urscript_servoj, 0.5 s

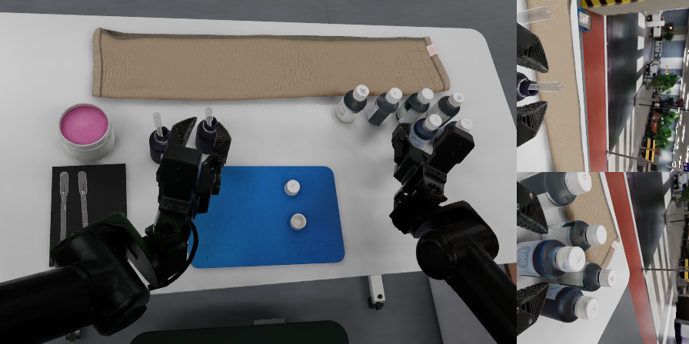R joints -10 -19 27 -77 -41 -1 -48, 551 -326 54, 78 -46 -43, -51 -86 -1, 60. L joints -48 51 -101 -98 63 -29 40, 517 138 143, 92 -27 -30, -26 -96 7, 36. Camera 147 209 855, 36 -20 -91, -8 -98 18
servoj([-0.1747, -0.3294, 0.4753, -1.3413, -0.7081, -0.0190, -0.8371]) # right
rq_move(93) # right
servoj([-0.8413, 0.8949, -1.7646, -1.7128, 1.1004, -0.5046, 0.7057]) # left
rq_move(157) # left

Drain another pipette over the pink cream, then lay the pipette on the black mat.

servoj([-0.0799, -0.3876, 0.5041, -1.5507, -0.7288, 0.0219, -0.9470]) # right
rq_move(92) # right
servoj([-0.8542, 0.8322, -1.7439, -1.6228, 1.1410, -0.4963, 0.6622]) # left
rq_move(175) # left
